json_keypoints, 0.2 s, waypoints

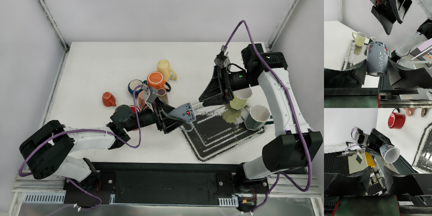R 210 -127 306, -2 91 -42, 15 -41 -90, 43. L 195 -49 215, 29 -95 11, -86 -21 47, 63. Camera -182 -6 940, 49 3 -87, 2 -100 -2
{"right": {"points": [212.1, -235.7, 356.9, 205.3, -113.7, 334.9, 214.5, -140.0, 277.9]}, "left": {"points": [160.1, 64.9, 202.3, 159.0, -57.9, 234.6, 230.5, -40.5, 195.7]}}

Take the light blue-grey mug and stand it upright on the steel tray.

{"right": {"points": [217.6, -229.2, 368.5, 211.6, -105.8, 357.5, 216.2, -127.0, 298.2]}, "left": {"points": [162.9, 64.1, 230.1, 173.7, -48.7, 274.8, 212.0, -43.5, 259.2]}}
